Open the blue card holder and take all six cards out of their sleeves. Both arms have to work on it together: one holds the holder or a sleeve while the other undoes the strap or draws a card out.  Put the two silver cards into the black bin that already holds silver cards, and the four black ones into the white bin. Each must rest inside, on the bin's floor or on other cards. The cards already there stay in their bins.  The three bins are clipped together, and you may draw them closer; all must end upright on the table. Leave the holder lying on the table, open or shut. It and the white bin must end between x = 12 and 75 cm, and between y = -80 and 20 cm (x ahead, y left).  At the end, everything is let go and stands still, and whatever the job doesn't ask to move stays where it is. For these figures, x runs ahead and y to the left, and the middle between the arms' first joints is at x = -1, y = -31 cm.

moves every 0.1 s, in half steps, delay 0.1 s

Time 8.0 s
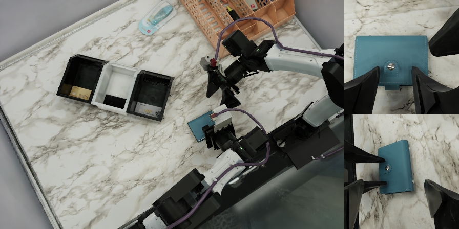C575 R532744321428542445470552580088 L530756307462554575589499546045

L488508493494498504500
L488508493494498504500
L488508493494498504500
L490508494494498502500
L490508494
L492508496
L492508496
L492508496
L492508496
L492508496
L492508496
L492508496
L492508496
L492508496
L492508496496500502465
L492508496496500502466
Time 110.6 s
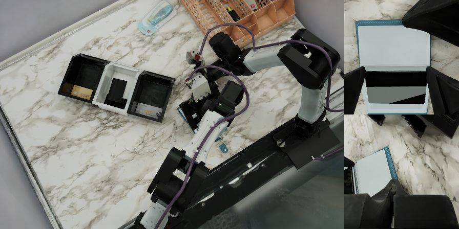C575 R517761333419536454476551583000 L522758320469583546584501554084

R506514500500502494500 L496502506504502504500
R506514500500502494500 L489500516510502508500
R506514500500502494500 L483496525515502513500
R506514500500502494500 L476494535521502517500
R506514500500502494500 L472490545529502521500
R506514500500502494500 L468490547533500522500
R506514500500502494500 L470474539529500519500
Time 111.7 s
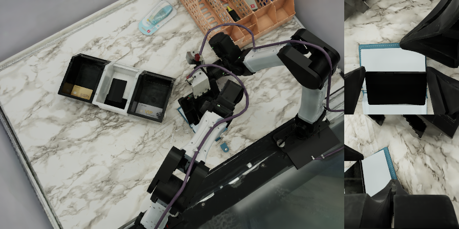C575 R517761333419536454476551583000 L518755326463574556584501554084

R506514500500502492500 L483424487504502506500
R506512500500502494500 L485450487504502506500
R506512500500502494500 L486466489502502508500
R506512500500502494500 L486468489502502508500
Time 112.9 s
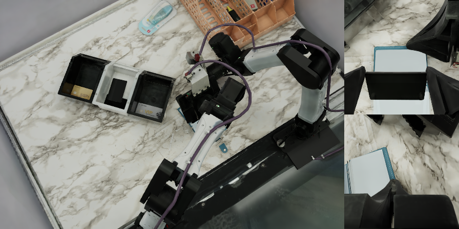C575 R517761333419536455477551583000 L516744325461571559584501554084

R506512500500502494500 L500510500
R506512500500502494500 L500510498
R506512500500502494500 L500510498
R506512500500502494500 L500510498
R506512500500502494500 L500510500
R506512500500502494500 L500510500
R506512500500502494500 L478488501
R506512500500502494500 L456468502
R506512500500502494500 L440448503
R506512500500502494500 L444446501
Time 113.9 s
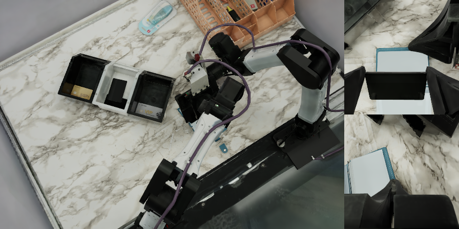C575 R517761333419536455477551583000 L514743326460571558584503554084

R506512500500502494500 L438450503496494494500
R506512500500502494500 L436462503492490492500
R506512500500502494500 L426470509490486490500
R506506500500502494500 L419470516491480486500
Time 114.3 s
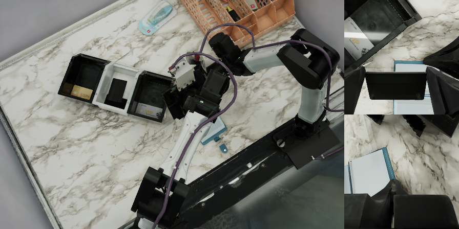C575 R517761333419537455477551583000 L502736327457571556581503559084

R504498500500502494500 L423472520493476484500
R502492500500502494500 L425476523493476482500
R502492500500502494500 L451492516493482486500
R502484500 L451508514489482485500
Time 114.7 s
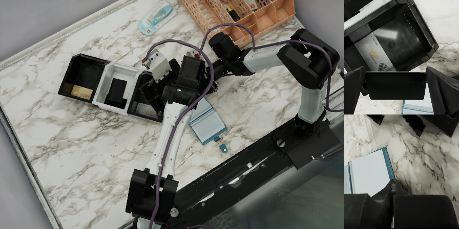C575 R517761333419537455477551583000 L487730331452573549572500570084

R502474500 L447514514487480483500
R502466500 L433510521489474481500
R502464500 L445506517491476484500
R500466502 L445504515493476484500
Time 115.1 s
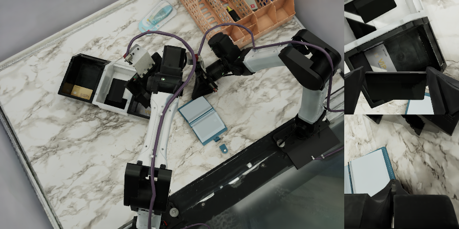C575 R517761333420540456480552583000 L476730334450577540563501577084

R496466504 L449506516491476482500
R494466504502500506500 L437506521491472480500
R494466504502500508500 L447508516491476482500
R494466506502500508500 L442512509491474484500
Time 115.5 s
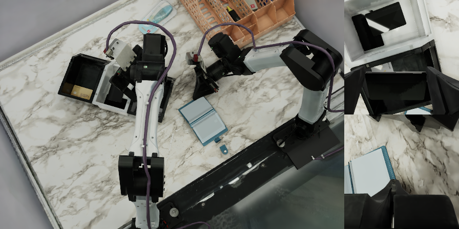C575 R518761332420541456481553583000 L466729338448579532553500585084

R492466506502498508500 L446512507489476481500
R490468508504498510500 L435508517491472480500
R486470509505498512500 L453510512493478482500
R492468506513492517540 L450532504489476483500
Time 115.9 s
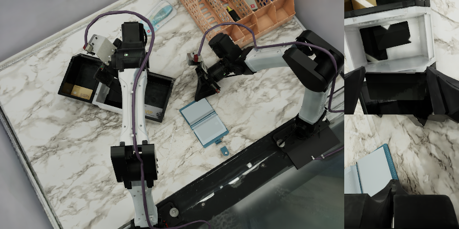C575 R520760331422543455484556582000 L454728342448582524541499591084

R498464500521484517540 L458550500487476481500
R502464498523482517540 L464550506491478482500
R508476500527482513533 L480572503493484484500
R508482496525480513528 L490588494495490488500
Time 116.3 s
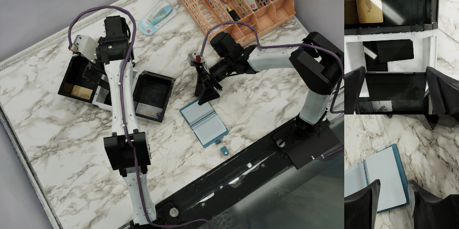C575 R521757330423543453477551583047 L446733343449585516532502595084

R510480494528480511516 L502592496498494490500
R510478494529478513500 L508596508504496490500
R510474494531478513500 L505580522512496493500
R508478496527480513500 L505564528516498493500
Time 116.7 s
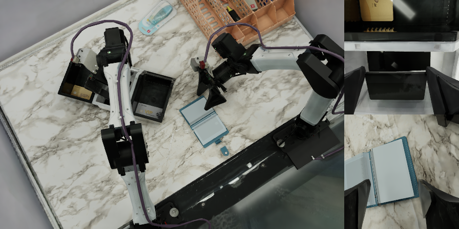C575 R525755327426545450469543585069 L444749339450587507529509595084

R512478495530478511500 L505556526516498493500
R514478493534474512500 L505554522514498493500
R519478489535472512500 L505536520512498493500
R519478489537470514500 L505522516510498492500
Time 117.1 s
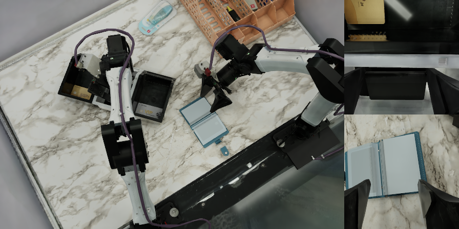C575 R529753324431549447459533585069 L444758340450586509529507595085

R523484483540474510500 L505512514508498492500
R527492475540480506500 L508510510506498492500
R531504469538486502500 L508510506504498492500
R531514471532492497500 L508512502504498492500
